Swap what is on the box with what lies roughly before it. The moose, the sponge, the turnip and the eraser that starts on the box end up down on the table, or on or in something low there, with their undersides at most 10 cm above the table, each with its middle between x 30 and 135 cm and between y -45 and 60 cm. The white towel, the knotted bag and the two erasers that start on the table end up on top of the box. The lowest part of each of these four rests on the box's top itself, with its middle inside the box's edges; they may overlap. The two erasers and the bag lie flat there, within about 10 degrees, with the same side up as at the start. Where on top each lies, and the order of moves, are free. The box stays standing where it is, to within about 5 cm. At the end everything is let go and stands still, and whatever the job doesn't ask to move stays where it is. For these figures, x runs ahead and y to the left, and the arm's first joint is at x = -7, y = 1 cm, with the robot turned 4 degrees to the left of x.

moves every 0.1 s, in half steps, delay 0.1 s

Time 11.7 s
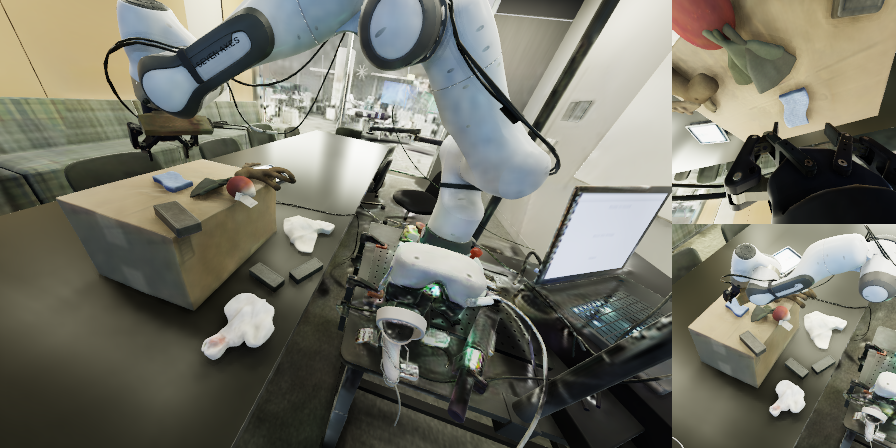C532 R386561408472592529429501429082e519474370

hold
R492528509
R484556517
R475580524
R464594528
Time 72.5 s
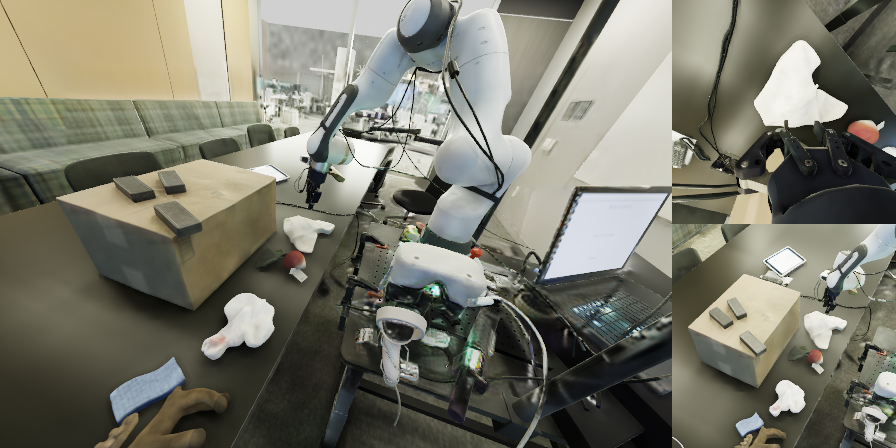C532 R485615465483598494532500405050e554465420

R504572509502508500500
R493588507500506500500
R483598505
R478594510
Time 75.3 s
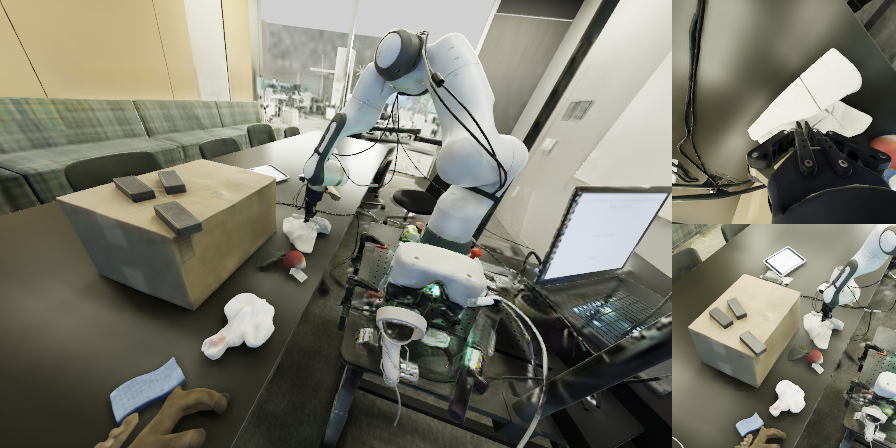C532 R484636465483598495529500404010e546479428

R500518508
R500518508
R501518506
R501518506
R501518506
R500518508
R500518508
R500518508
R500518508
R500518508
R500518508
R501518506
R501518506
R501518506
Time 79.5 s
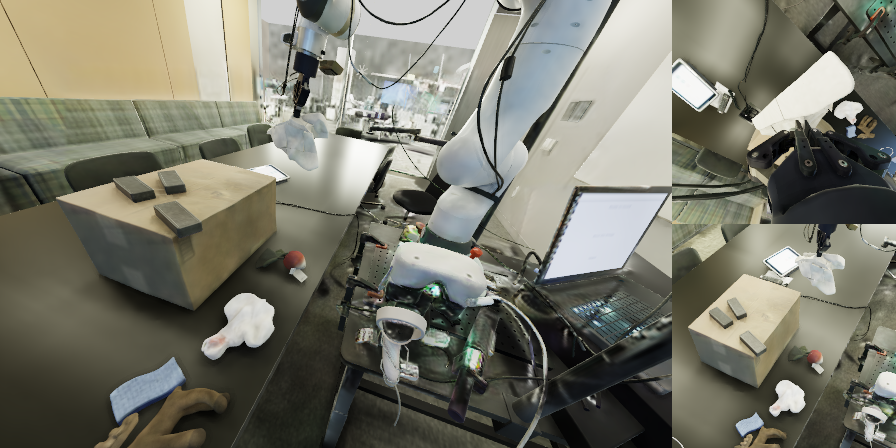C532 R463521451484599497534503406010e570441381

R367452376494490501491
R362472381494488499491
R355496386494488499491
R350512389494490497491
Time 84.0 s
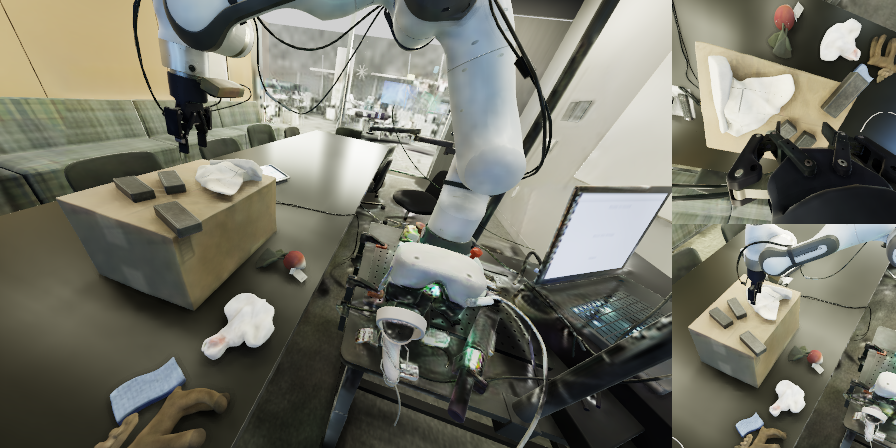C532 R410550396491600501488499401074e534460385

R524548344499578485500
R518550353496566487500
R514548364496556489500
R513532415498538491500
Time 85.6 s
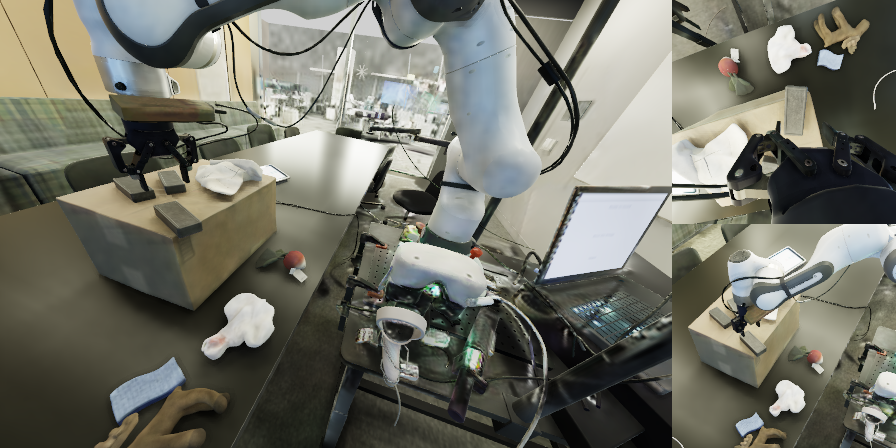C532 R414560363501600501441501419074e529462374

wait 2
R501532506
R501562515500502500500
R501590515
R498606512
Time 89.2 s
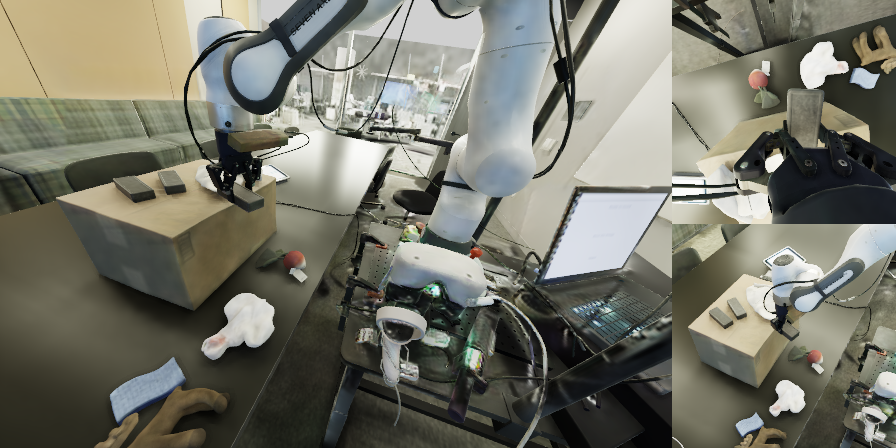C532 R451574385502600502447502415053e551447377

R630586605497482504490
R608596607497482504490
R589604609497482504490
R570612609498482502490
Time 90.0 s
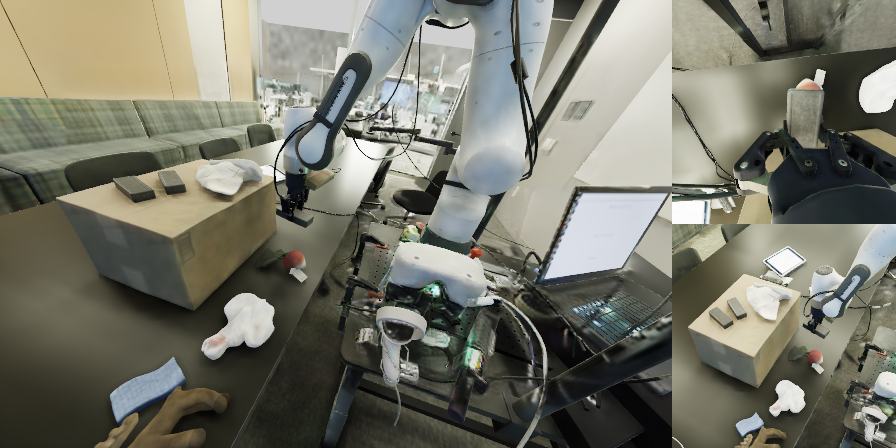C532 R480607420501600501459502409053e546453390

R508660607498482500490
R497660591498482500490
R489658577498484502490
R481636553498486502490
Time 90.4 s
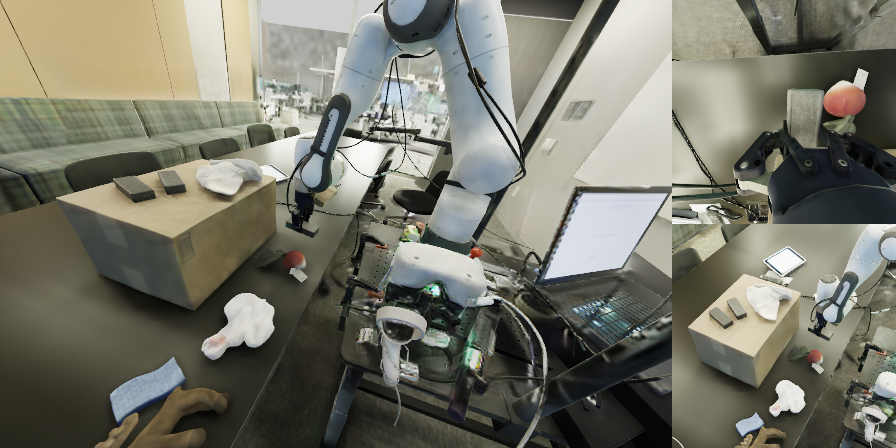C532 R484629433501600501463501407053e535466402

R477614534500486502490
R475584522500488502490
R475562513500490502490
R477542512500492502490
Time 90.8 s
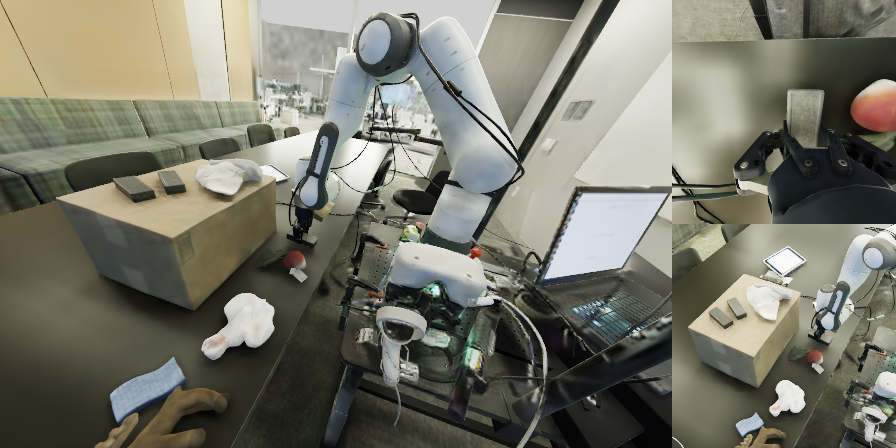C532 R484644436501600500466501406053e528478409

R480532510500492502490
R484522509500492502490
R484518507500494502490
R486514508500494502490
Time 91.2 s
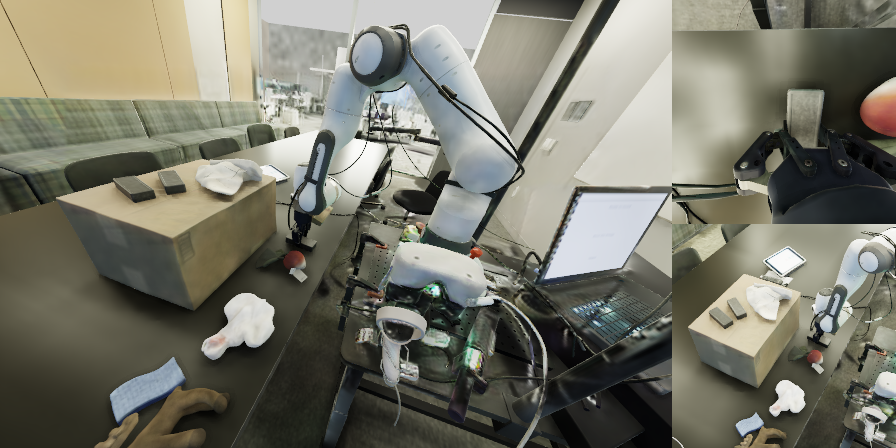C532 R483647436501600500466501406053e526482410

R486510508500494502490
R486508508500494502490
R486508508500494502490
R486508508500494502490
R489508506500494500490
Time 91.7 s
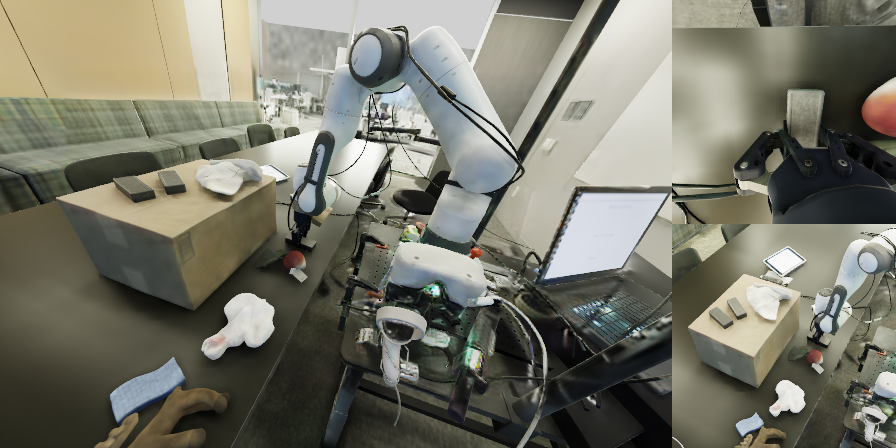C532 R482648437501600501467501406053e526483410

R493506505
R496504501
hold
hold
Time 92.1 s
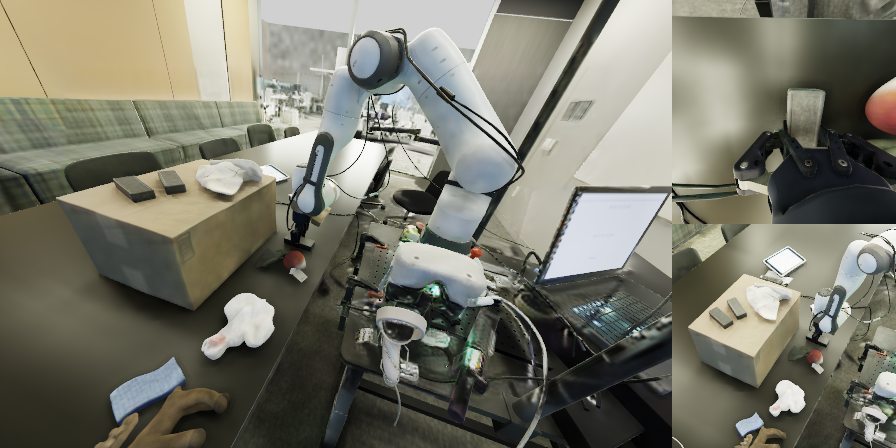C532 R481648437500600501469501405053e525484410

hold
R502502498
R502502498498500500518
R502500498498500500518
R502496498498500500518
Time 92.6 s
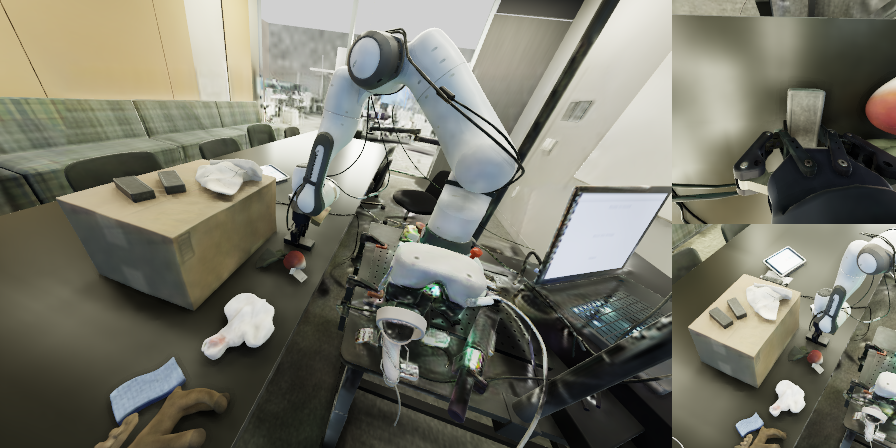C532 R481648438500600501469501405059e525484410

R503488496498500500512
R501458494
R500430492
R497384475500488502500
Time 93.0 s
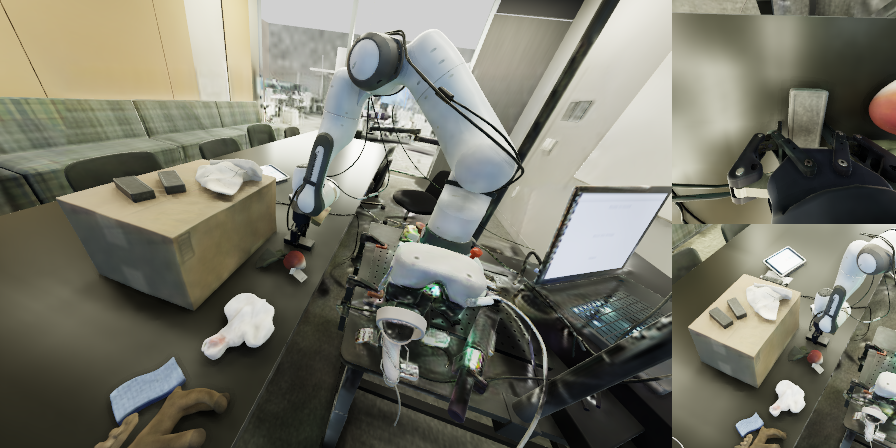C532 R480648439500600501469501405071e527482410

R499346455500478502500
R500326418500468502505
R501320390500462502505
R500340362499456504500
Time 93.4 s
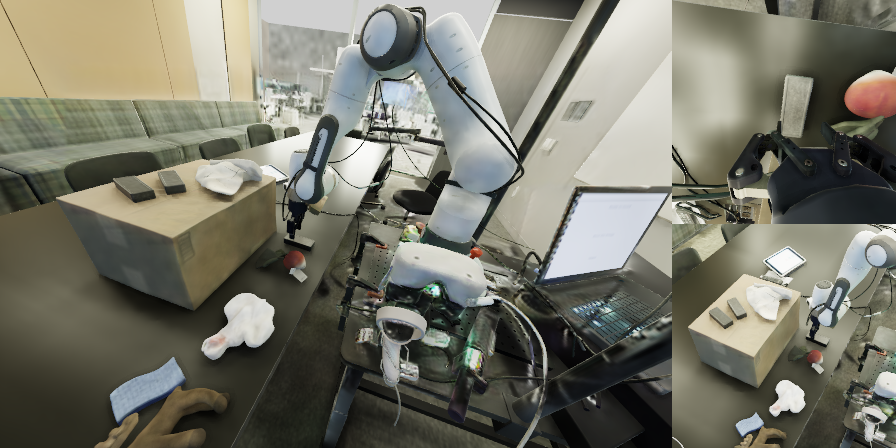C532 R474630433496600501483501402076e532471405

R500362343499452504500
R498396331499448504500
R497424326501448504500
R495450326501446504500
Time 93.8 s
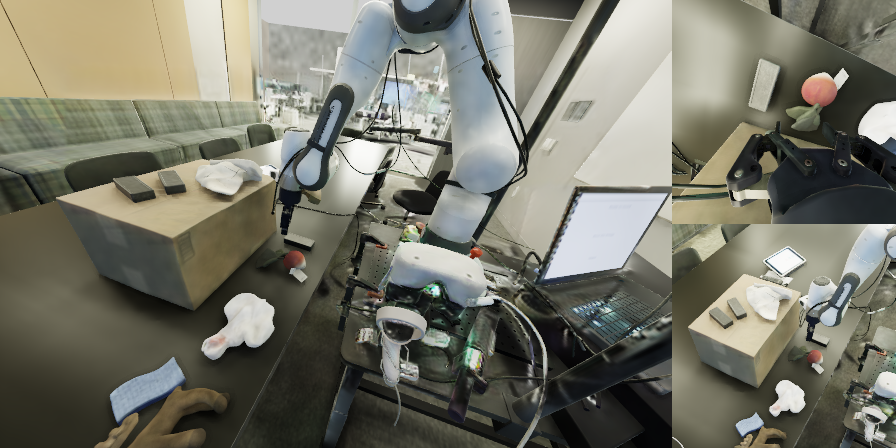C532 R468615413492600499505500400076e538460396

R491468327501446506500
R486484330500444508500
R482496333498446508500
R479508337498446508500
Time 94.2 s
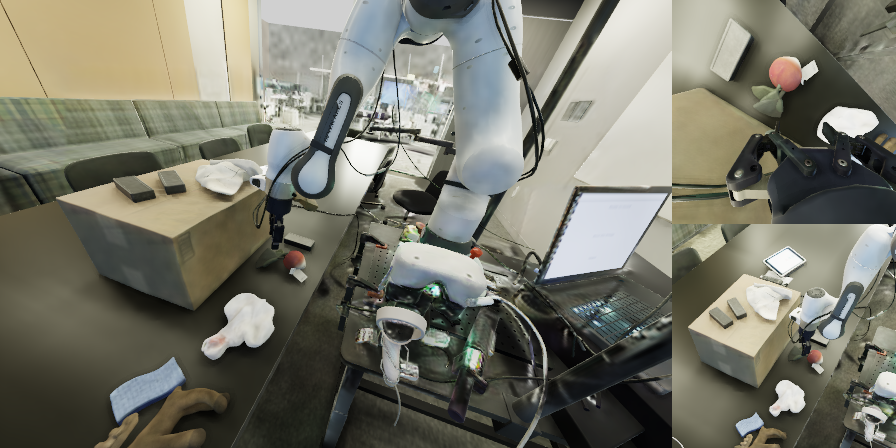C532 R462612383490599496537500407076e537458387

R475518336496446509500
R467528337496448509500
R460536337494450509500
R458542337495454507500
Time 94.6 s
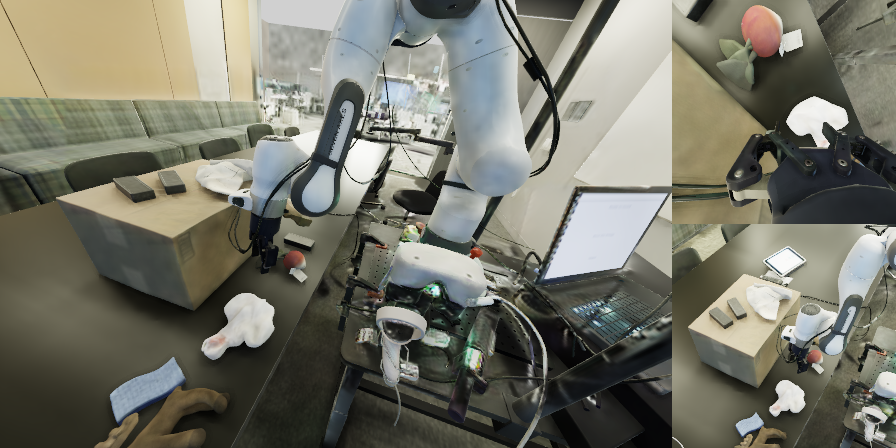C532 R458615357488599490561500421076e531461381

R457544335495456507500
R458542347495462505500
R462540358495468505500
R473528407497480504500
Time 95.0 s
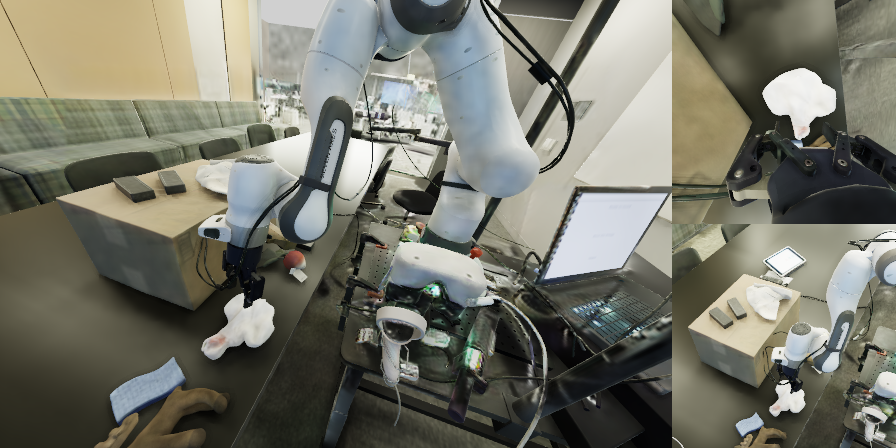C532 R453620336488598486575500434076e524468375

R485516450500488502500
R493506484
hold
R504494503
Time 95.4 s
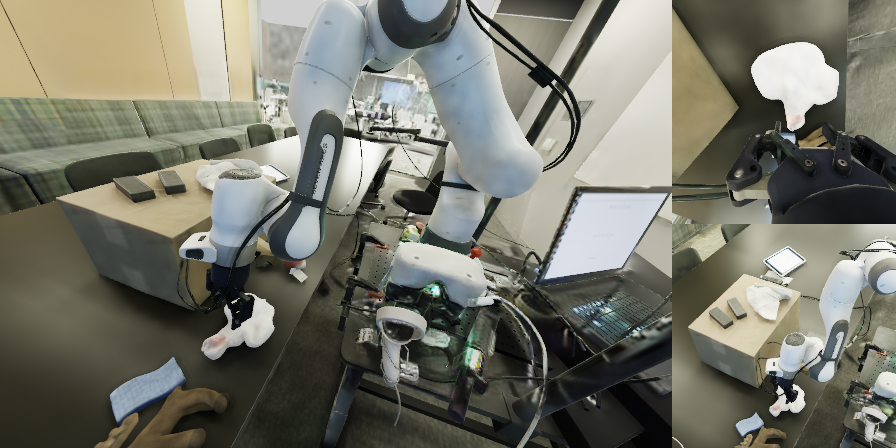C532 R450624327488598483579500439076e520473371

R506494503
R508494502
R508494502
R508494502
R508494502
R506494501
R506494501
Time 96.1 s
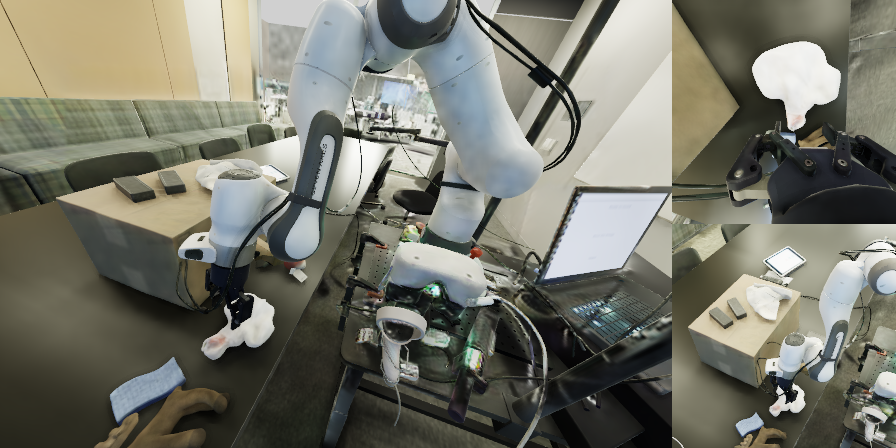C532 R450624327487598483580500440076e520473371

R506494503
R506496503
R506498503
hold
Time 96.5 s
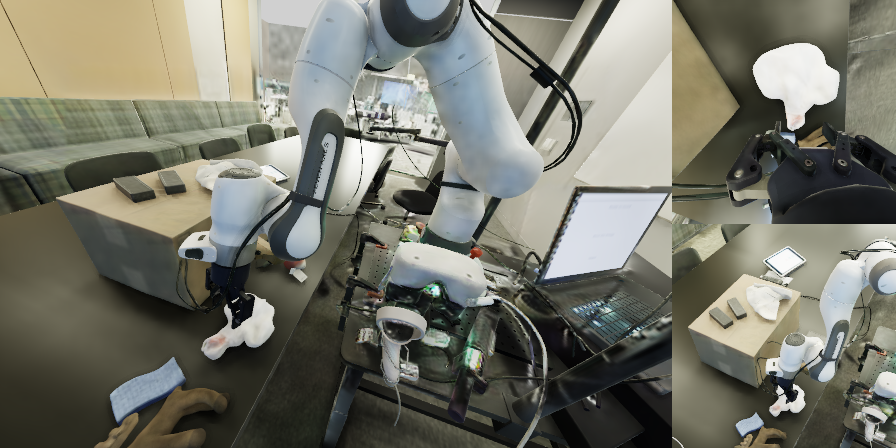C532 R450623327488598484580501440076e521472371

hold
hold
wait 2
R497530495
R494560491
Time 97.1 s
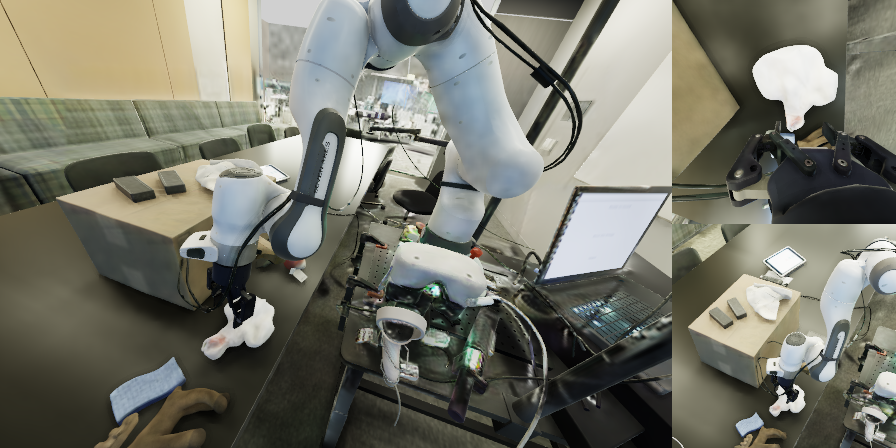C532 R451623328488598484580501440076e520473370

R491588484
R480608476
R473608472495504503500
R467602471495504505500
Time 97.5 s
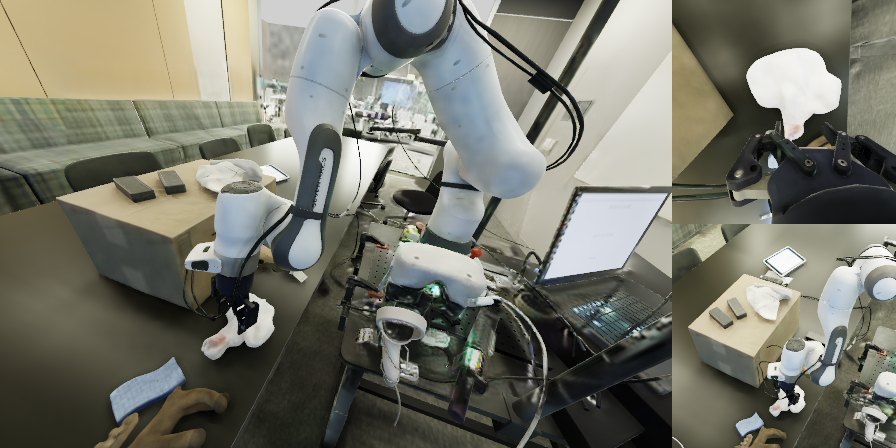C532 R452632327490598486580500441076e517477368

R468584475495504505500
R469566480495502505500
R471550482495502505500
R474538485495502505500
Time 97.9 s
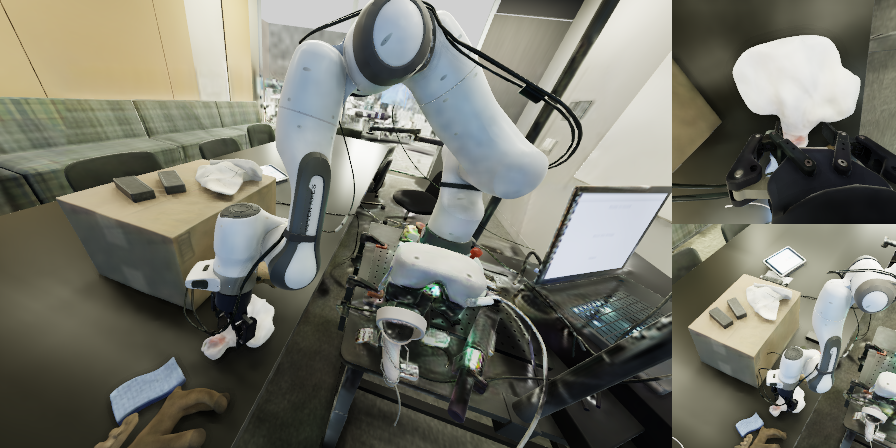C532 R451642325489598485580500440076e513486365

R476532487497502506460
R480528488497502504460
R482524488497502504460
R484522489497502504460
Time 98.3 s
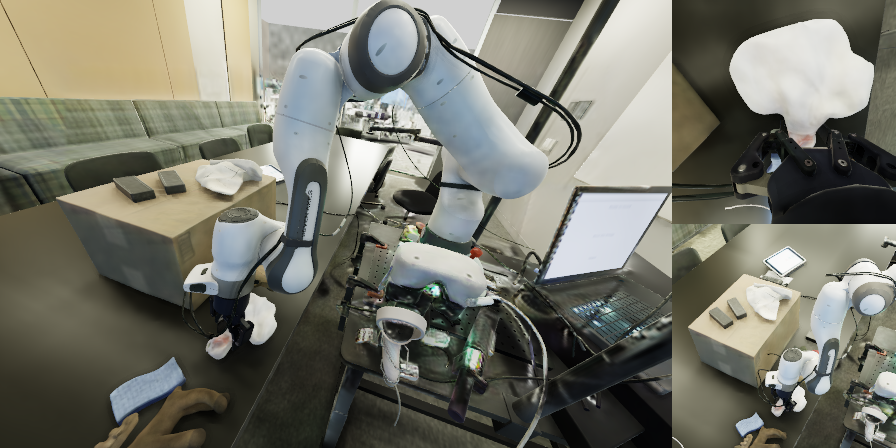C532 R450643325489598485580500440054e512488365

R486522489497502504460
R488522489495502503460
R488522489495502503460
R489522492
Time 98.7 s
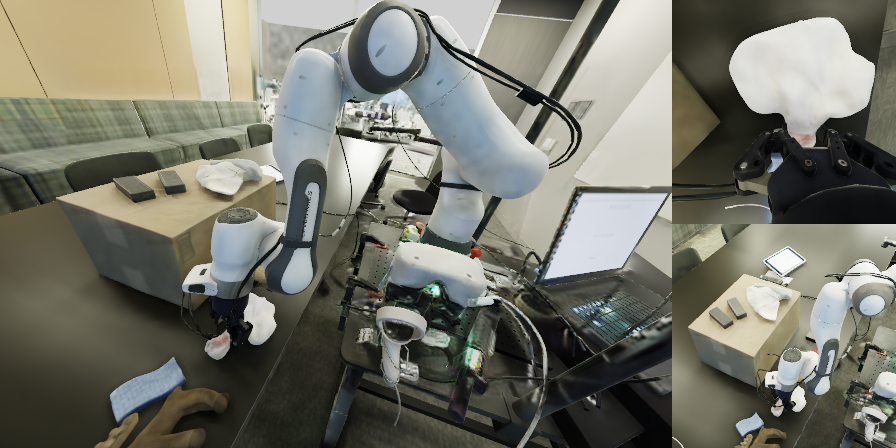C532 R449644325488598485580500440054e512488364

R491522492
R493520493
R495518493
R495518495
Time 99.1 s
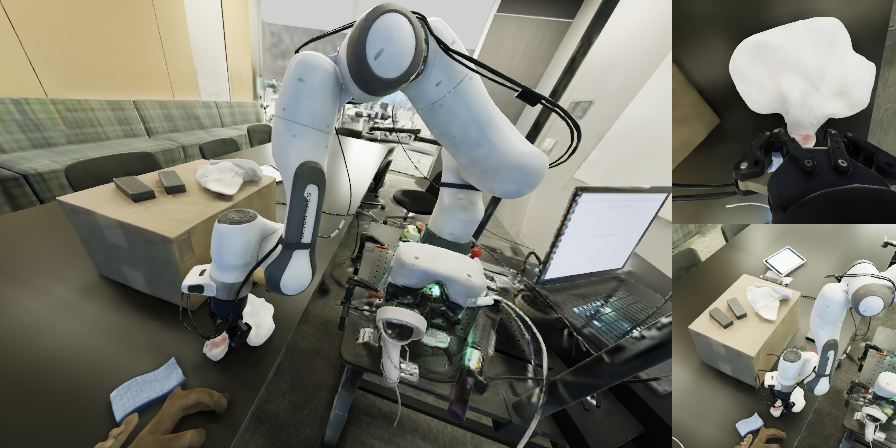C532 R448644324488598485580501440054e512488364

R497518495
R497488495498504502490
R497458495498506502490
R495404495498518500490
R494354497498526500490
R498312502498536498490
R507292507501540496490
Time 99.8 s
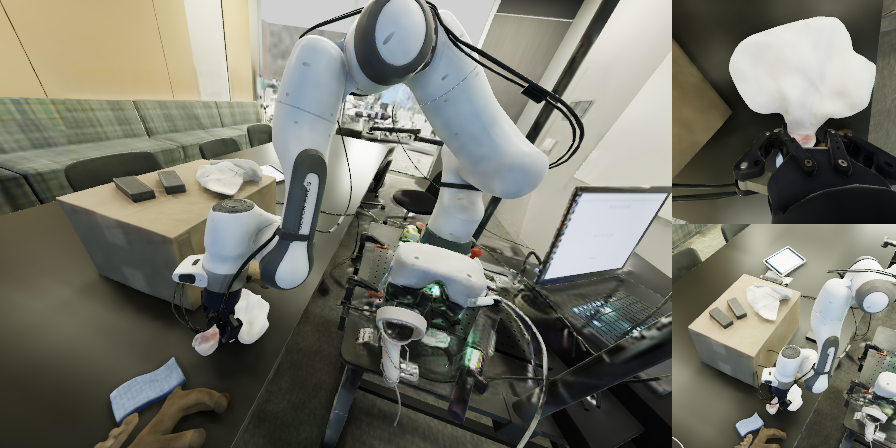C532 R443634323484597484574501433054e515482364

R507286516501544494490
R506292522501548494490
R492304529501548494490
R482314531501546494490
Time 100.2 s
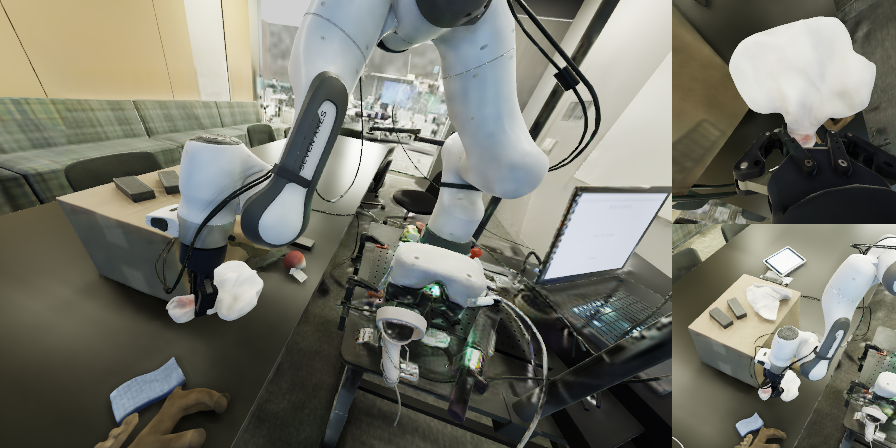C532 R437601325480597489554501416054e529463364

R461330541501542494490
R439342549501538494490
R414366567499526496490
R394386575499514496490
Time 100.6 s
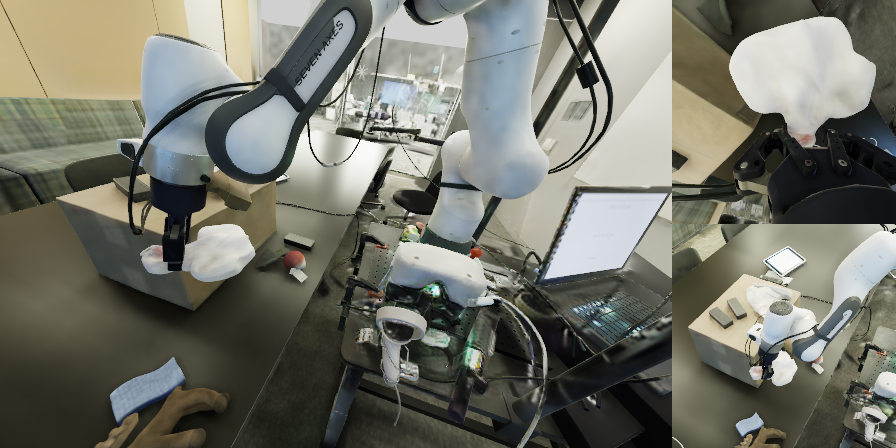C532 R428575332479597493537502407054e539454365

R380424593499506496490
R370452605
R364494614497496493490
R359524619497494493490
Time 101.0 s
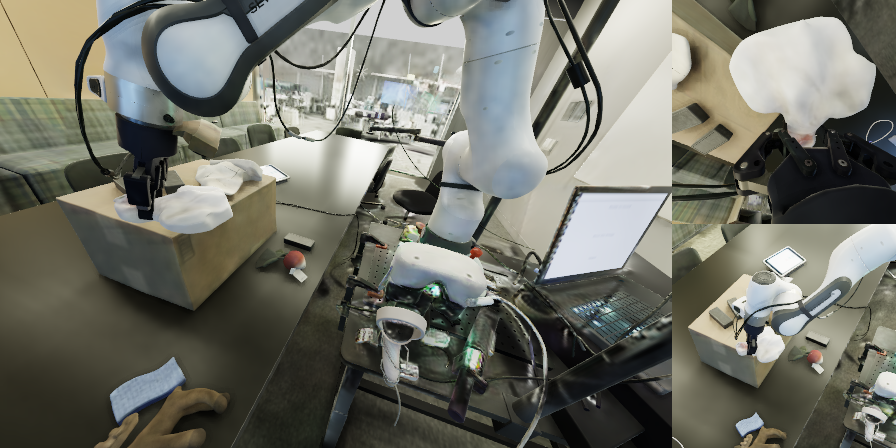C532 R411562348478598496532503405054e535457369

R370550611495494495490
R380564603495494495490
R407564580494494497490
R425556559494494497490
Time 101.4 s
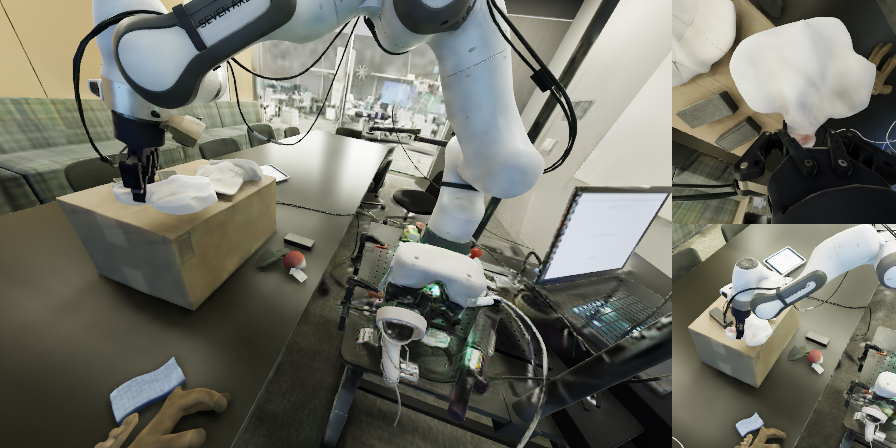C532 R395569366479598496531503405054e524468373

R453548530494492497490
R471540511494492497490
R486532499494494497490
R493526497496494497490
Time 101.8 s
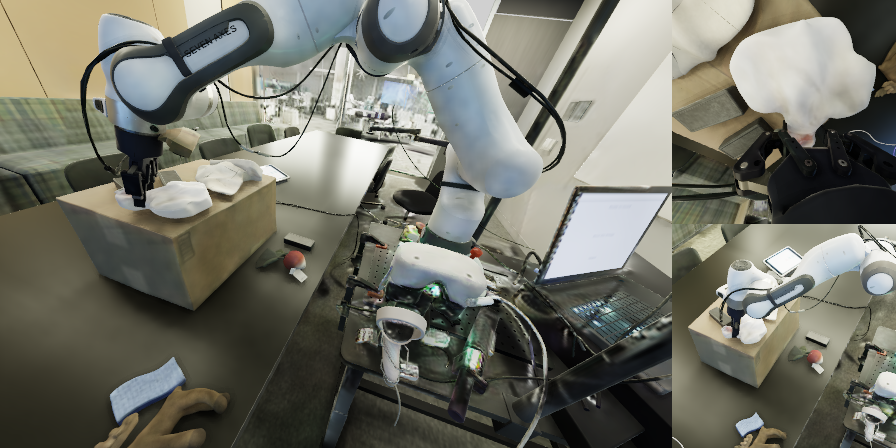C532 R389577370480598496532502405054e518476375

R494518497496494499490
R494514497496494499490
R496510497496494499490
R496512497496494499490
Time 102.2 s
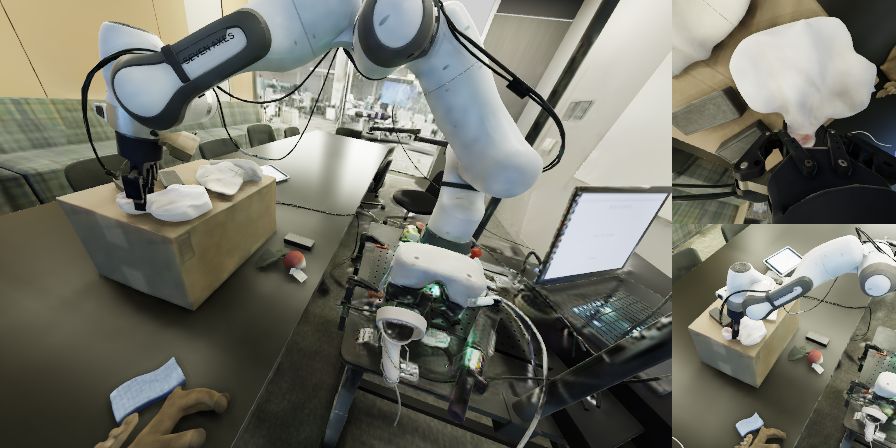C532 R389578370480598496532502405054e517478376

R496512497496494499490
R496510497496494499490
R496510497496494499490
R496510497496494499490
R496510499
R498510500
R500510500
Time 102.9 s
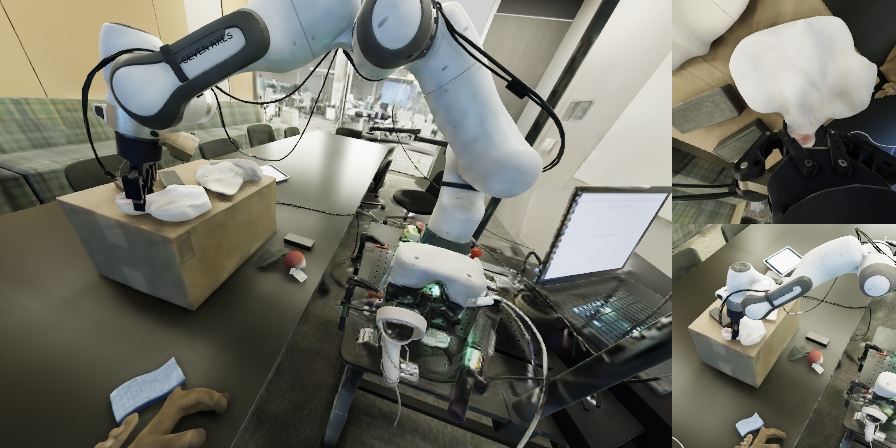C532 R389578370480598494534501406054e517478376

R500508500
R500508500
R500508500498500498518
R502506500498500498518
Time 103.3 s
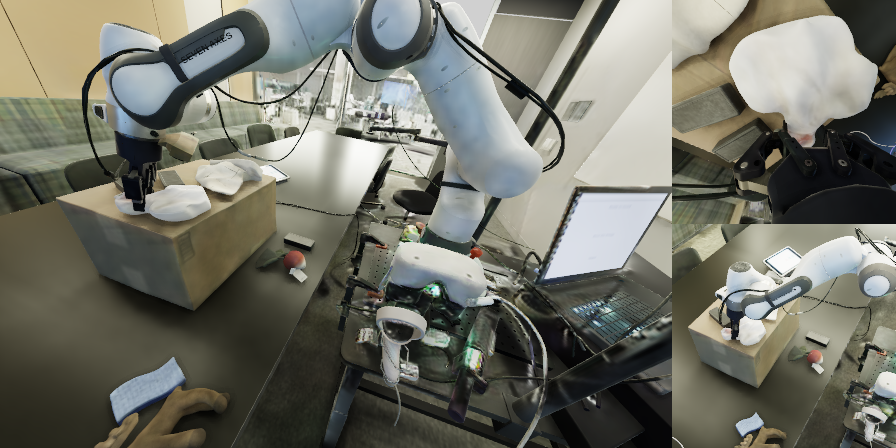C532 R389578370480598494534501406054e517478376

R502502500498500498518
R502494500498500500511
R502462502
R504432503
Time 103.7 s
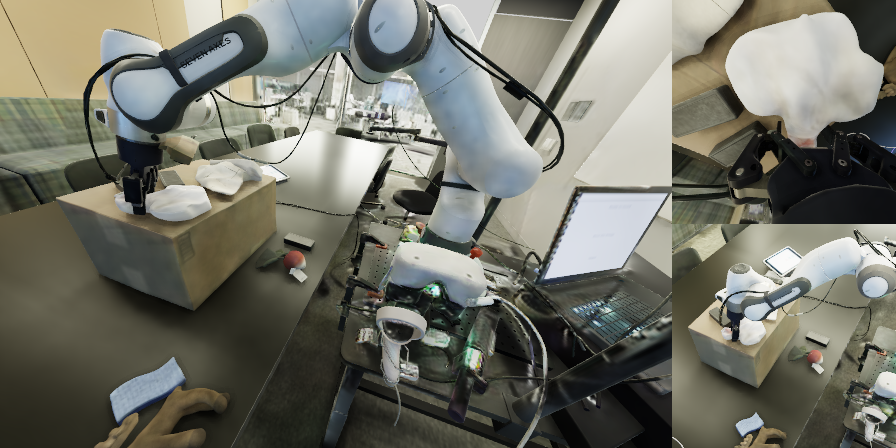C532 R389580370481598494534500406072e516479376

R513392498
R526360493
R543348486
R558352483
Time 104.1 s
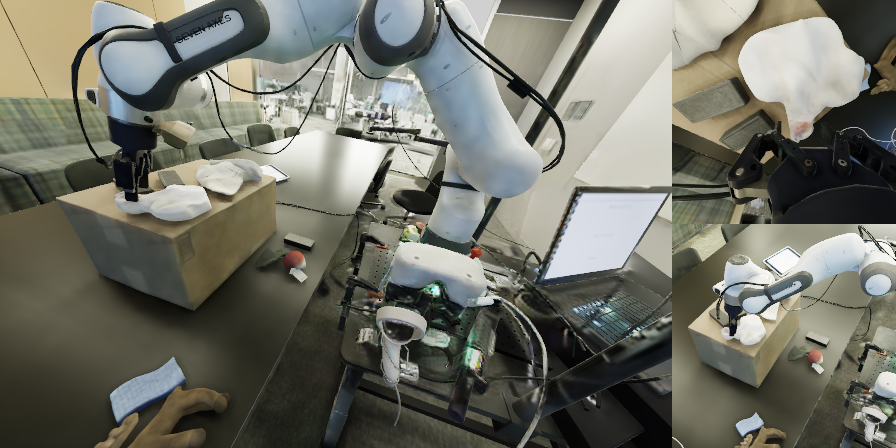C532 R388566369480598493534500406071e519475375

R556396486
R550442493
R541476498
R535494501
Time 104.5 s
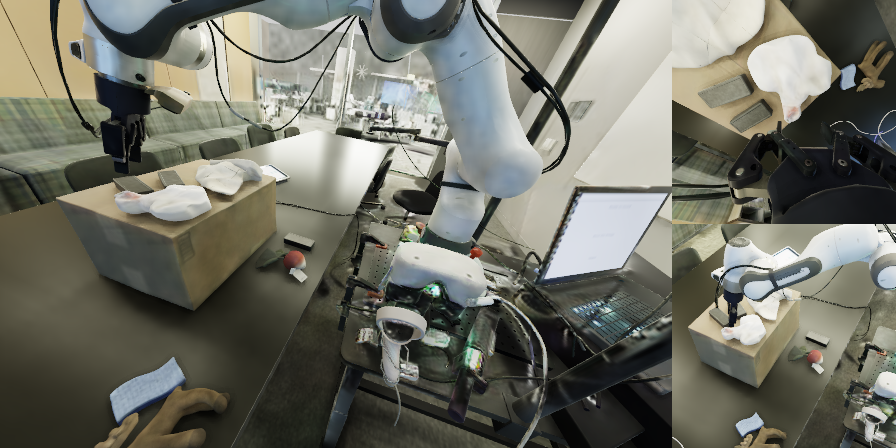C532 R390554367479598493535500406071e523469375

R531494500
R526490501
R524486503
R520490502
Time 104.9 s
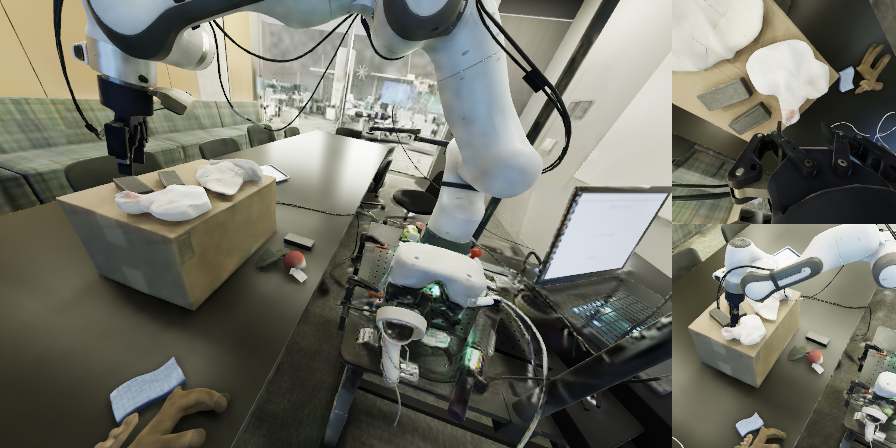C532 R393554367480598493535500406071e525467375

R516496501
R508502500
R500504498
R494504497
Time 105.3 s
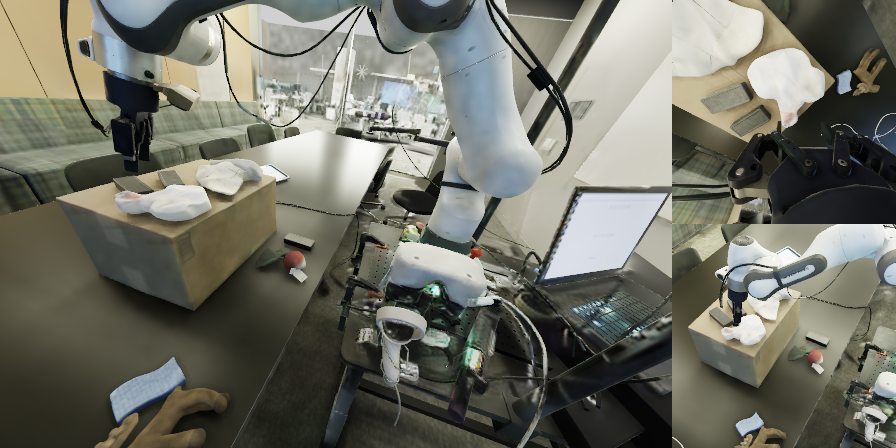C532 R395553368481598493535500406071e527465375

R492504498
R490502500
R492502500
R492502500
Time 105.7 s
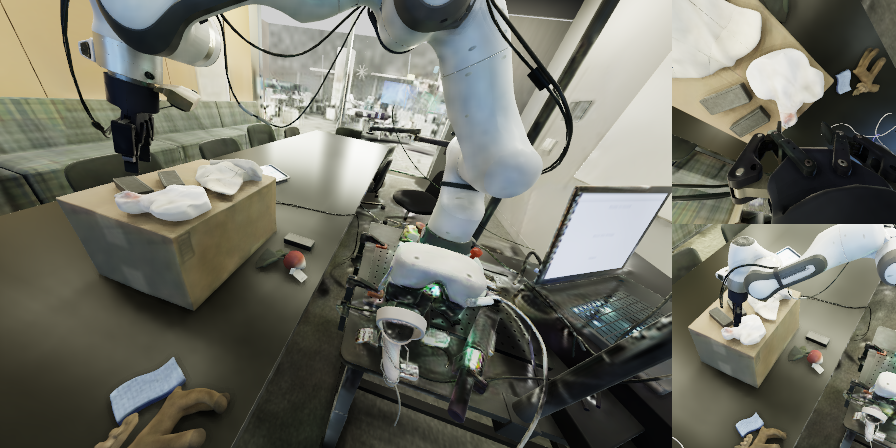C532 R395553367481598493534500406071e527465375

R494502501
R494502499
R494502499
R494502499
R494502501
R496502501
R496500501
